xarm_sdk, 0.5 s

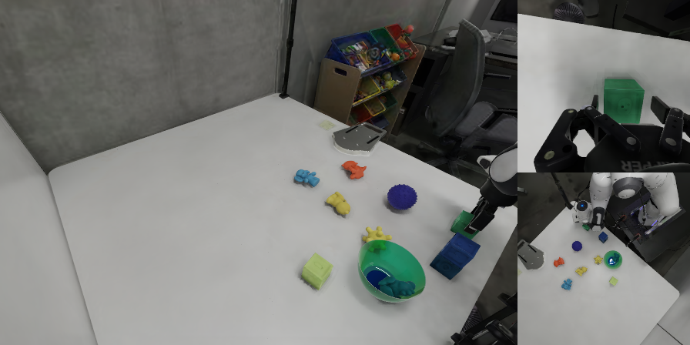R 396 -252 44, 0 0 -100, -33 94 0, 81. Camera 283 534 641, 66 -36 -66, -46 -89 2
arm.set_servo_cartesian([395.5, -251.5, 44.0, -179.8, 0.0, -160.6])
arm.set_gripper_position(781)

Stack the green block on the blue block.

arm.set_servo_cartesian([399.7, -252.8, 40.3, -179.9, 0.0, -160.6])
arm.set_gripper_position(780)
